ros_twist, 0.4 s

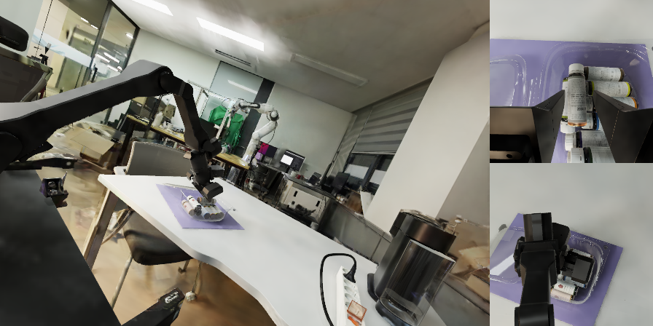R 568 82 53, 58 -13 -81, -22 -98 0, 35. Camera -10 -404 305, 83 55 -9, 54 -75 39

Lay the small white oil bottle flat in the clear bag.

twist: {linear: {x: -0.009, y: 0.002, z: 0.049}, angular: {x: 0.00, y: 0.00, z: 0.00}}
gripper: {position: 0.036}
